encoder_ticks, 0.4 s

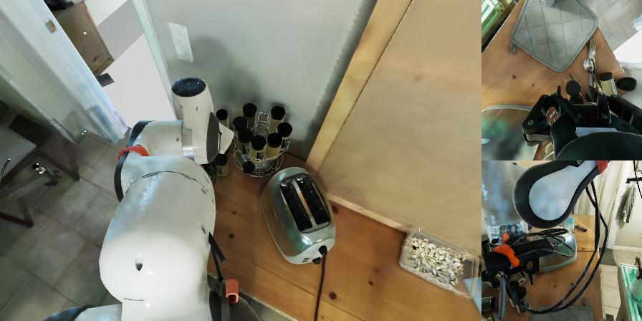R joints 7 9 26 -121 -4 128 74, 478 301 118, 2 1 -100, 61 79 2, 67. Camera 197 7 853, 41 25 -88, 51 -86 0
2129,2152,2338,671,2005,3508,2885,67

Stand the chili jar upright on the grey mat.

2126,2171,2335,690,1998,3496,2869,68
